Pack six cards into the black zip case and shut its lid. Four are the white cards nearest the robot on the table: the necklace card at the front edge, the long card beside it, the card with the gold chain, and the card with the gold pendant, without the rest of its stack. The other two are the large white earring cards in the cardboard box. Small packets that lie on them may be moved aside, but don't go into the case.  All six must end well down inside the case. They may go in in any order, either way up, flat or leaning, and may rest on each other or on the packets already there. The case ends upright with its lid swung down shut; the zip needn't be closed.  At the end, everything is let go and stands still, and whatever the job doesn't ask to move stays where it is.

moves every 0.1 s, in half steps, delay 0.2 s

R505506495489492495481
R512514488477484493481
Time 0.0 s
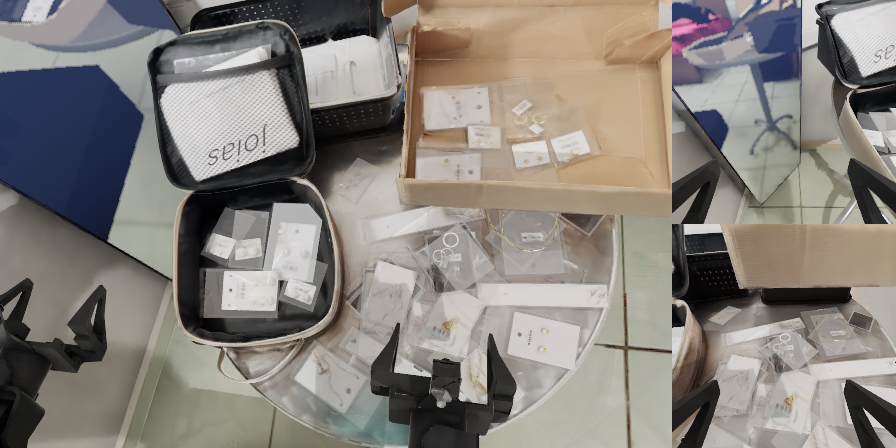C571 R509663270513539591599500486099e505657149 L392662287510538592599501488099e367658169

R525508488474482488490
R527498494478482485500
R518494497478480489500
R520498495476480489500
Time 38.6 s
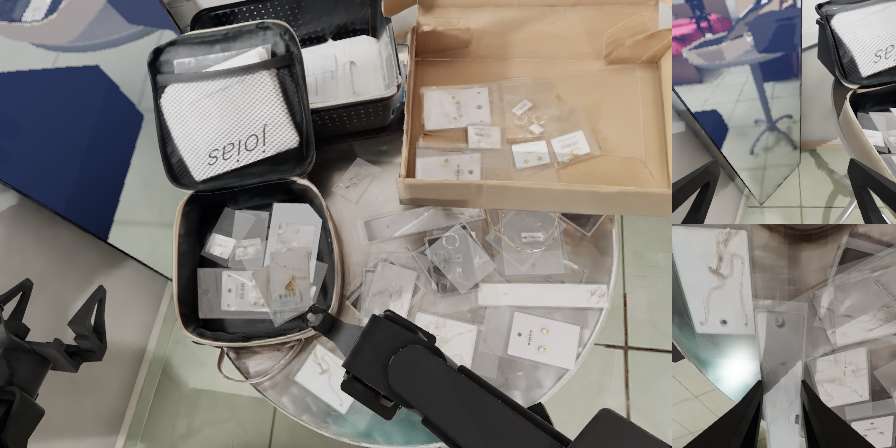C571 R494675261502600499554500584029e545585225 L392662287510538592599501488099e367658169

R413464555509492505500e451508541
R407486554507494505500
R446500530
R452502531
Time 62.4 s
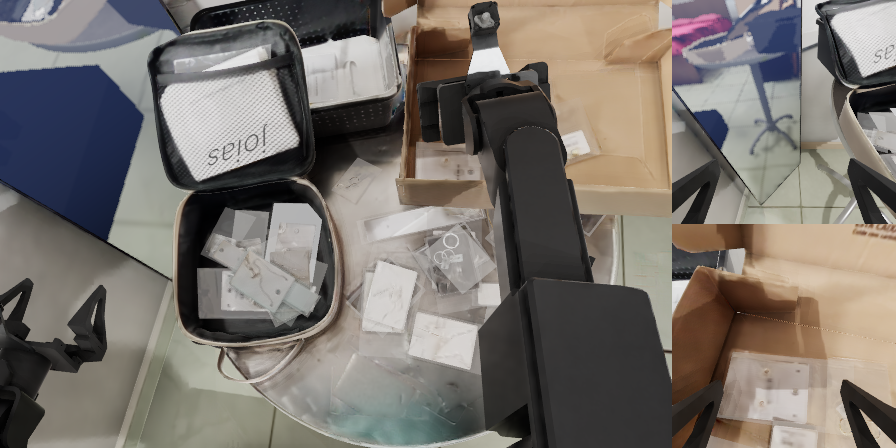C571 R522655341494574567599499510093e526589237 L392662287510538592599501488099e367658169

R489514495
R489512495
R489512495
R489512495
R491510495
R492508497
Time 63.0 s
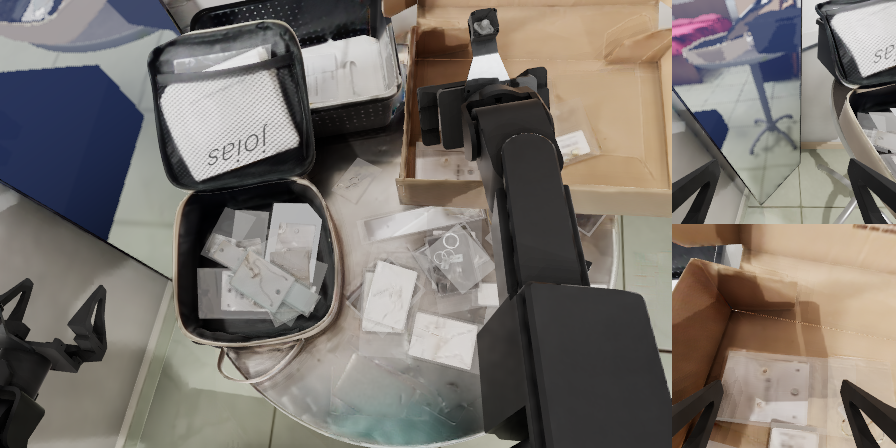C571 R522656340494574567599499510093e526590237 L392662287510538592599501488099e367658169

R494502501
hold
hold
R504500499
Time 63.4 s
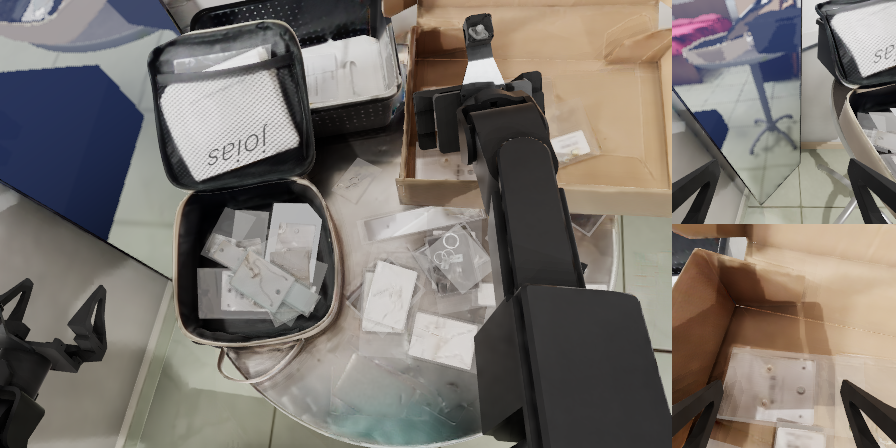C571 R520657340493574567599499512093e526591237 L392662287510538592599501488099e367658169

R504500499
R506500499
R506500499
R506500499
hold
R504500499
hold
R498504498
R493508497498500500500
R493508497
R490510497496498501500
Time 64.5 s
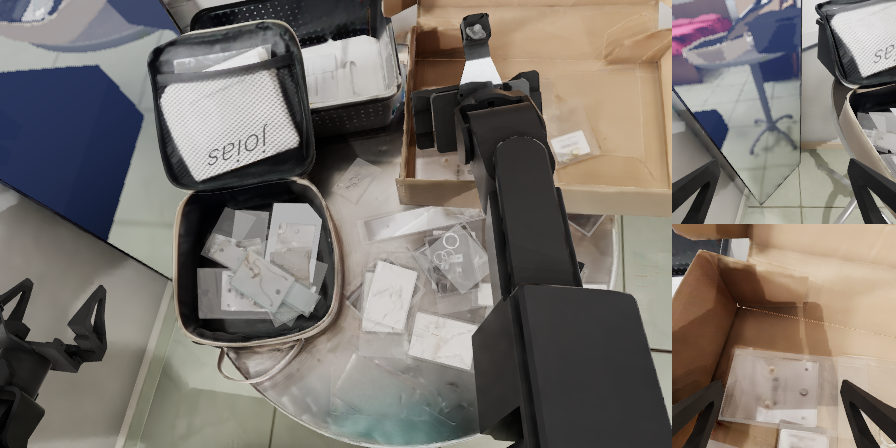C571 R520657340493574567599499511093e525591237 L392662287510538592599501488099e367658169

R486512498
R486508500
R488508500
R492506499
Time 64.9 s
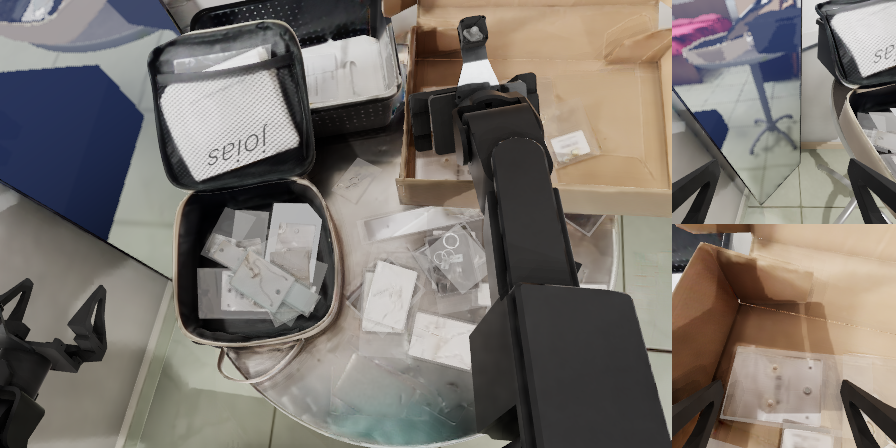C571 R519658340492575566599500512093e525591237 L392662287510538592599501488099e367658169

R492504499
R492504499
R492504499
R492504499
R494502501
R496500501
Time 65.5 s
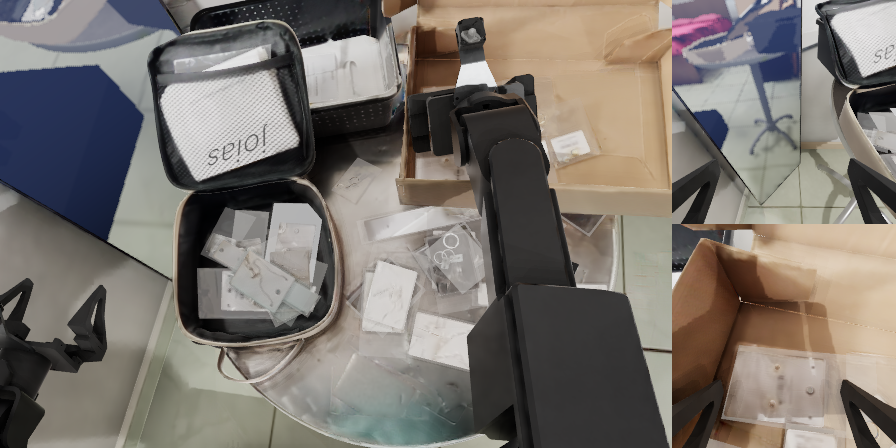C571 R518659340492575566599500512093e525591237 L392662287510538592599501488099e367658169

hold
hold
hold
R500502500
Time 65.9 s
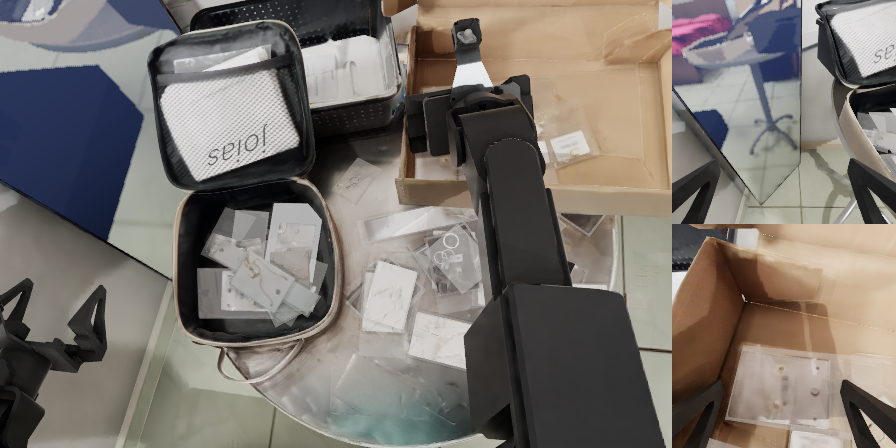C571 R518659340492575566599500512093e524592237 L392662287510538592599501488099e367658169

R502504500502502500500
R502508500
R498510498502500502500
R498510498504500501500
R500508498
R499510496
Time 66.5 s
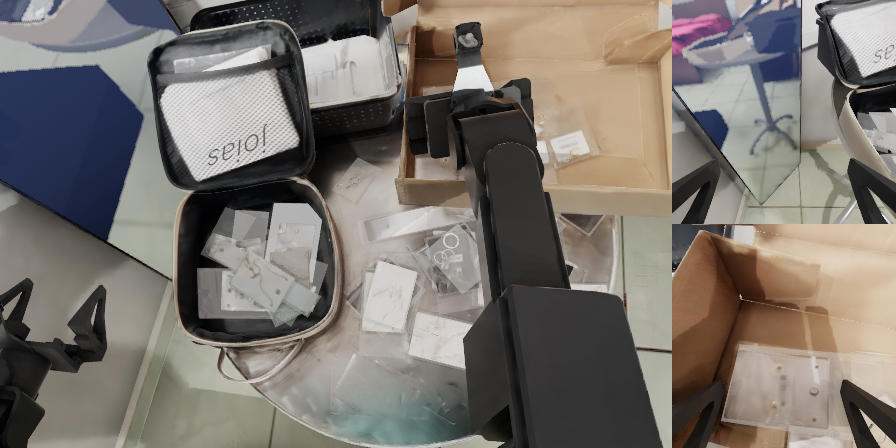C571 R518660340493573568599500511093e524592237 L392662287510538592599501488099e367658169

R502504498
hold
hold
R500502500500498500495
